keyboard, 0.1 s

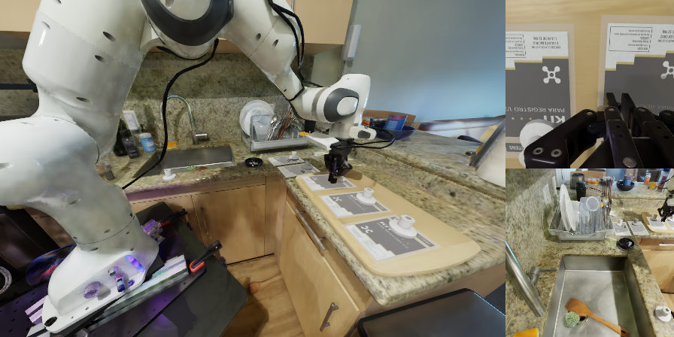R 304 313 501, 0 100 -4, -12 4 99, 9. Camera 534, -1 46 89, 100 2 0

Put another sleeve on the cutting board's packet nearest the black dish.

> f3 x9
